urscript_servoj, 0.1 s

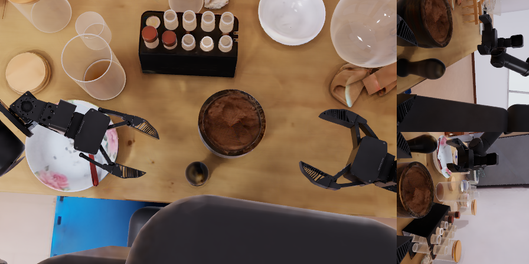R joints 1 -64 57 -92 -36 -46 27, 267 -147 158, 33 94 -12, 94 -33 0, 94. L joints -8 58 -52 -86 30 -36 -65, 208 135 123, -26 -93 -27, -96 26 1, 67. Camera 145 37 893, 15 1 -99, 9 -100 0
servoj([0.0113, -1.1251, 0.9983, -1.6054, -0.6320, -0.8061, 0.4770]) # right
rq_move(0) # right
servoj([-0.1426, 1.0123, -0.9044, -1.4972, 0.5308, -0.6251, -1.1317]) # left
rq_move(73) # left

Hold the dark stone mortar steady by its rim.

halt
